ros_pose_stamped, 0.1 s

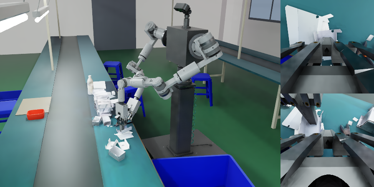R 450 39 27, 57 30 -77, 46 -89 0, 0. L 481 108 20, 0 0 -100, 36 -93 0, 0. Camera 924 1745 915, -31 -89 -34, -94 33 0
right_pose: {position: {x: 0.4495, y: 0.0392, z: 0.0271}, orientation: {x: -0.914, y: -0.220, z: -0.331, w: 0.082}}
right_gripper: {position: 0.0000}
left_pose: {position: {x: 0.4807, y: 0.1076, z: 0.0200}, orientation: {x: -0.983, y: -0.183, z: -0.002, w: 0.000}}
left_gripper: {position: 0.0000}

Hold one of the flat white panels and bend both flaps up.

right_pose: {position: {x: 0.4472, y: 0.0438, z: 0.0315}, orientation: {x: -0.913, y: -0.221, z: -0.333, w: 0.080}}
left_pose: {position: {x: 0.4807, y: 0.1046, z: 0.0191}, orientation: {x: -0.983, y: -0.185, z: -0.002, w: 0.000}}
